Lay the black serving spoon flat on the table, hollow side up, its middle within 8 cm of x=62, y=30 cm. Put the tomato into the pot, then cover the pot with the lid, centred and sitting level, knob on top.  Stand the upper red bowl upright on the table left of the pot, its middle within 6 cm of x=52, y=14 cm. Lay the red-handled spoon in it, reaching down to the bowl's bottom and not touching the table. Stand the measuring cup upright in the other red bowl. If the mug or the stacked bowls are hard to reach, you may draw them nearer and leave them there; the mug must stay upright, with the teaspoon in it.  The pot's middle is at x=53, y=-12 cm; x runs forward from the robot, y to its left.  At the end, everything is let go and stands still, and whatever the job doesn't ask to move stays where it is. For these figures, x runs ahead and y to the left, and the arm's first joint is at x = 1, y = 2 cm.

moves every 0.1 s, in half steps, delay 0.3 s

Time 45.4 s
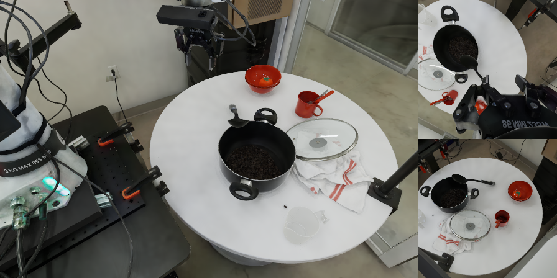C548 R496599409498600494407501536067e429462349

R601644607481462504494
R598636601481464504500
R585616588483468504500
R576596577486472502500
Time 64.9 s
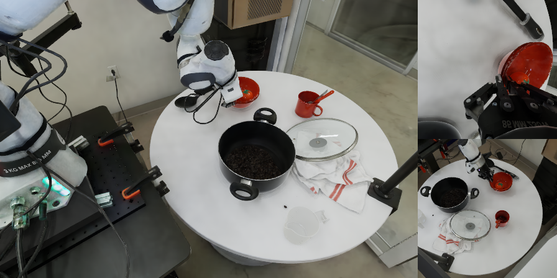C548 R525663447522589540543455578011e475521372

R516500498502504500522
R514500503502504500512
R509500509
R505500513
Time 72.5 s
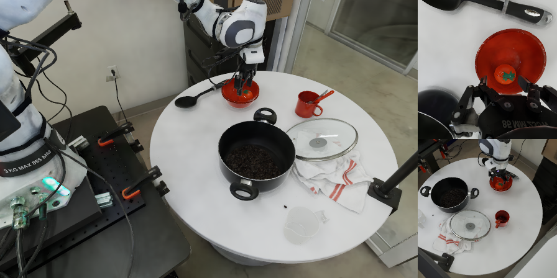C548 R536657456498600498559503581076e457529394

R520518518504502496500
R518514516
R516514516
R515516514
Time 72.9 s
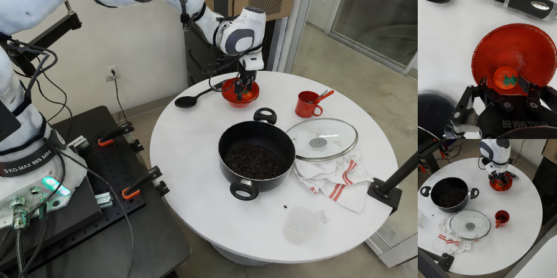C548 R536662456498600498559502581076e458534394

R513516511502502498460
R511510513502502498460
R509502513502500498460
R505496511502500498460
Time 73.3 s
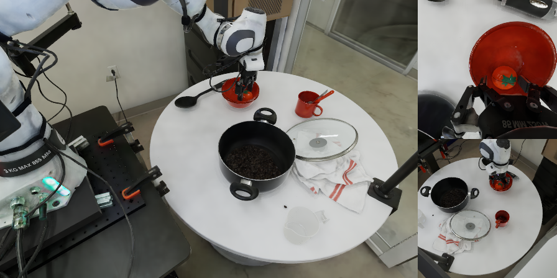C548 R537663456499600499559502580074e458536394

R500496504502500500460
R496498500500500500460
R496498498500500500460
R496496498500500500460
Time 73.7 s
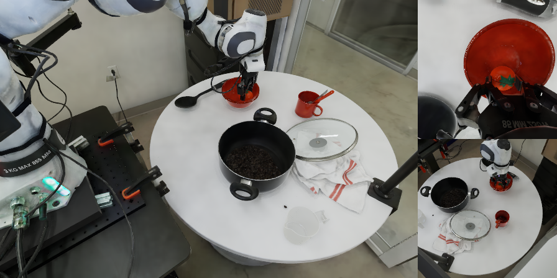C548 R539665458500600500560500580054e459539394

R496496498
R496496498
R496496498
R496496498
R496496498
R496496498
R498496498
R498496498
R498496498
R498496498
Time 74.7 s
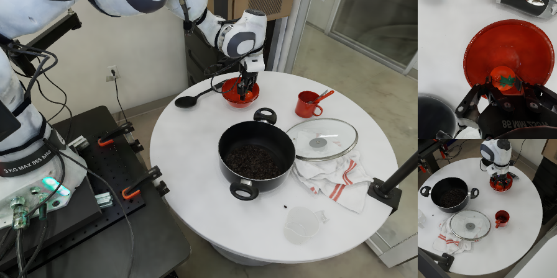C548 R539665458500600500560500580054e459539394

hold
hold
hold
hold
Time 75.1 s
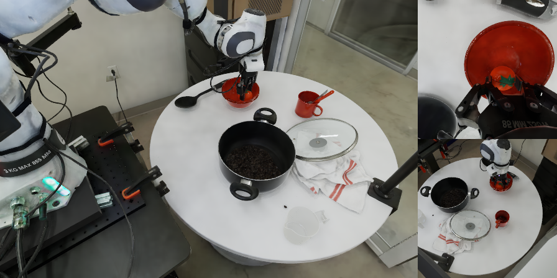C548 R538664458500600500560500580054e459538394

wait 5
R500478502500502500490
R498452504
R492404501500508500490
R486362497500514502490
R480342460500526504490
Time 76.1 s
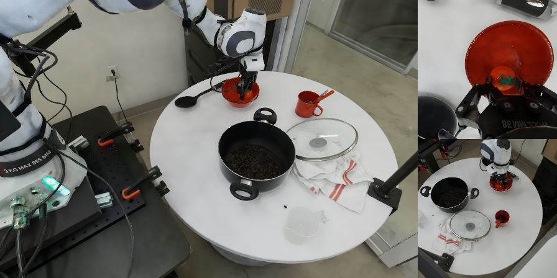C548 R538663458500600500560500580054e458536394

R472340423497538506490
R468378370497548508490
R466418333497552508490
R468456313497554506490
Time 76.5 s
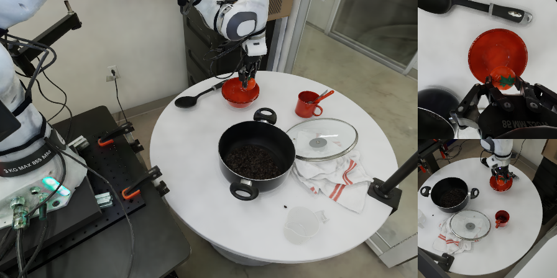C548 R540646458503600502564497576054e456523394

R470480308498556504490
R472488314500556502490
R477488323502556502490
R482484329502554502490
